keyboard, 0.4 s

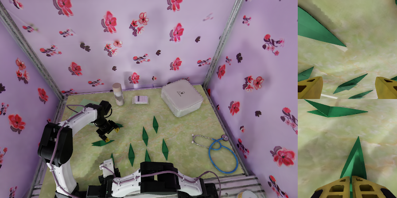R -210 875 237, -24 55 80, 96 0 29, 0. L -217 834 405, 27 96 -11, 64 -10 76, 58. Camera 902, 0 77 64, 100 0 0

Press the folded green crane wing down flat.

R> d1 L> a8 f5 w82 i4 q23 j11
